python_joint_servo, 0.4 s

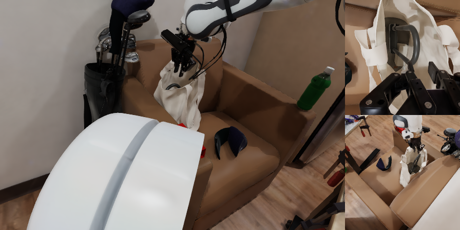R joints 7 63 -5 -58 3 131 98, 817 58 106, 17 0 -98, 98 -7 17, 31. Camera 279 680 482, 53 -60 -60, -70 -71 9
arm.servo_j([0.124, 1.097, -0.079, -1.017, 0.056, 2.293, 1.703])
arm.gripper.move(0.031)

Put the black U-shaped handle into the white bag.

arm.servo_j([0.137, 0.722, -0.094, -1.470, 0.039, 2.422, 1.663])
arm.gripper.move(0.084)
